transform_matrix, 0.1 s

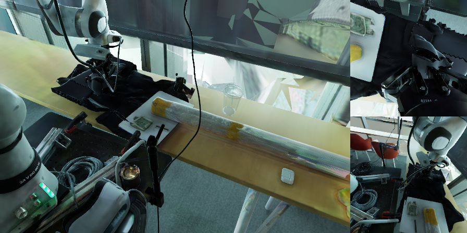R 515 154 134, -9 1 -100, -24 97 3, 25. Camera -152 -544 745, 66 34 -67, 47 -89 0
matrix: -0.966 -0.244 -0.090 0.515 -0.246 0.969 0.013 0.154 0.084 0.034 -0.996 0.134; gripper: 0.025

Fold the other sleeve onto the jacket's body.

matrix: -0.954 -0.285 -0.095 0.542 -0.286 0.958 0.005 0.141 0.089 0.032 -0.995 0.137; gripper: 0.000
